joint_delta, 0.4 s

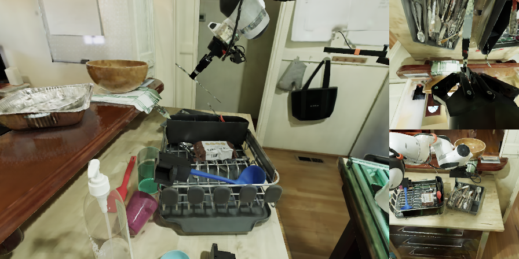R joints -13 19 -3 -104 50 143 -72, 727 -136 283, 55 30 -78, -37 92 10, 12. Camera 382 615 452, 36 -82 -45, -91 -42 4

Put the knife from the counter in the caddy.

R485477549488610486383488
